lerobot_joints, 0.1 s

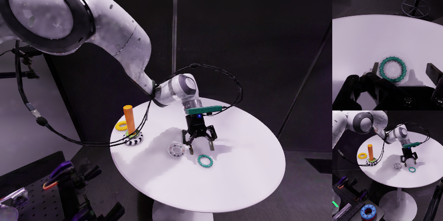R joints -4 53 -6 -79 -37 109 -47, 616 -251 49, -35 -60 -72, -86 52 -1, 84. Camera 254 -418 454, 60 63 -48, 72 -69 -1
{"j1.pos": -4.0, "j2.pos": 53.3, "j3.pos": -6.3, "j4.pos": -79.4, "j5.pos": -36.7, "j6.pos": 109.2, "j7.pos": -46.6, "grip.pos": 100}

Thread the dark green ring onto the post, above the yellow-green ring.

{"j1.pos": -3.7, "j2.pos": 56.4, "j3.pos": -6.9, "j4.pos": -75.2, "j5.pos": -37.0, "j6.pos": 107.8, "j7.pos": -48.2, "grip.pos": 100}
